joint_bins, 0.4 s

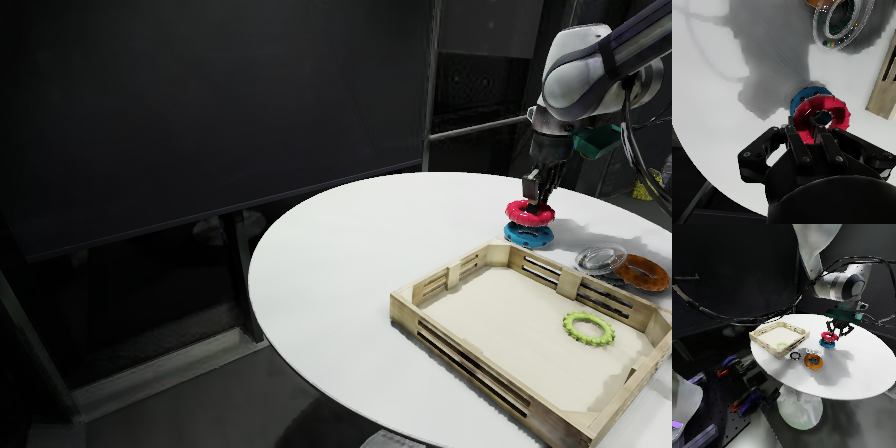R joints -20 47 7 -86 -9 132 -15, 700 -173 66, 1 0 -100, -12 99 0, 28. Camera 280 560 436, 77 -42 -47, -50 -86 -5

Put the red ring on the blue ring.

127 131 128 128 128 130 129 0
